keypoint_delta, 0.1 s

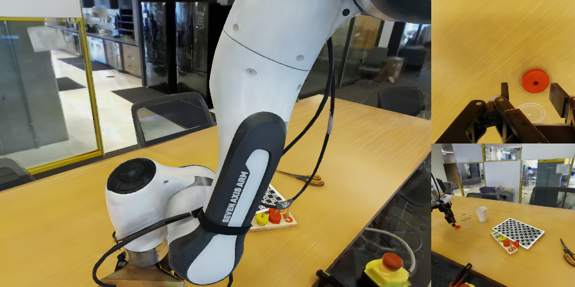R -107 546 416, 1 98 22, -100 0 3, 52. Camera 593, 2 42 91, 100 -4 0

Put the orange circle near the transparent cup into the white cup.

R489517508493499510502498508
